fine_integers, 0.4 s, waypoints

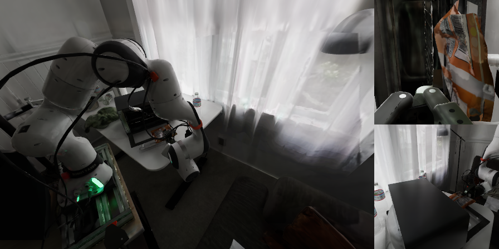R 393 41 72, 15 99 -9, -5 -8 -100, 50. Camera 154 -578 657, 42 66 -62, 81 -58 -7
39263,4098,7153,-16513,1498,-865,5042

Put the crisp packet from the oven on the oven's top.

39263,4096,6854,-16613,1468,-898,5010
